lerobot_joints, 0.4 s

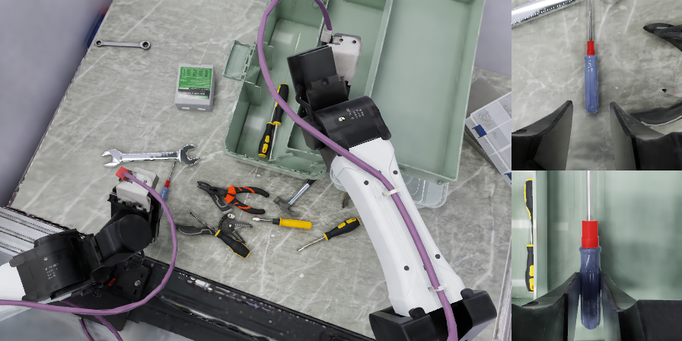R joints 39 124 118 -54 23 24, 433 -28 164, 61 -1 -79, 11 -99 10, 20. L joints -45 33 19 -42 -31 -37, 158 241 63, 70 2 -71, 2 -100 0, 36. Camera 160 16 763, 20 6 -98, 33 -95 1
{"right_j1.pos": 38.5, "right_j2.pos": 124.4, "right_j3.pos": 118.3, "right_j4.pos": -53.5, "right_j5.pos": 23.1, "right_j6.pos": 23.7, "right_grip.pos": 23, "left_j1.pos": -44.7, "left_j2.pos": 32.6, "left_j3.pos": 18.9, "left_j4.pos": -42.4, "left_j5.pos": -30.7, "left_j6.pos": -36.6, "left_grip.pos": 41}

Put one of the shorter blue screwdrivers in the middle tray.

{"right_j1.pos": 37.5, "right_j2.pos": 122.9, "right_j3.pos": 114.0, "right_j4.pos": -47.0, "right_j5.pos": 26.0, "right_j6.pos": 23.9, "right_grip.pos": 0, "left_j1.pos": -44.7, "left_j2.pos": 32.6, "left_j3.pos": 18.9, "left_j4.pos": -42.4, "left_j5.pos": -30.7, "left_j6.pos": -36.6, "left_grip.pos": 42}
